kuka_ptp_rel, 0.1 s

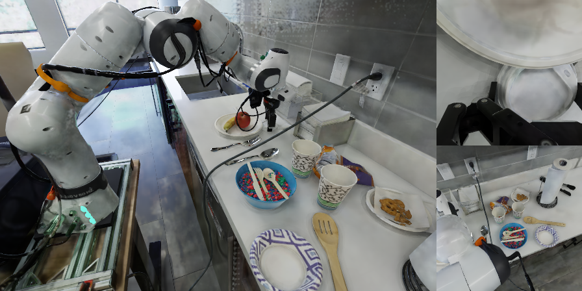R joints 11 50 12 -78 -3 133 35, 709 278 8, 4 15 -99, 27 95 16, 85. Camera 292 -538 506, 17 81 -56, 97 -22 -3

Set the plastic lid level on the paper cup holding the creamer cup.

PTP_REL {A1 -0.04, A2 1.15, A3 -0.07, A4 2.40, A5 -0.03, A6 -1.31, A7 -0.30}
GRIP(72.1)
